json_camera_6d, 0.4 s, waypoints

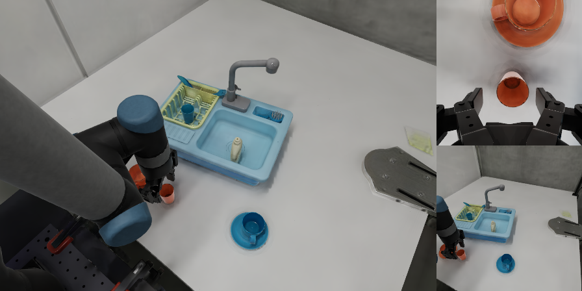R -142 110 745, 0 59 81, 41 -74 54, 60. Camera 742, 0 -59 -81
{"arm": {"position": [-0.142, 0.110, 0.745], "rotation": [-0.911, -0.334, 0.240, 0.411, -0.736, 0.538], "gripper": 0.060}}

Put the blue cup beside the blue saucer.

{"arm": {"position": [-0.126, 0.004, 0.737], "rotation": [-0.754, -0.534, 0.383, 0.657, -0.606, 0.449], "gripper": 0.060}}
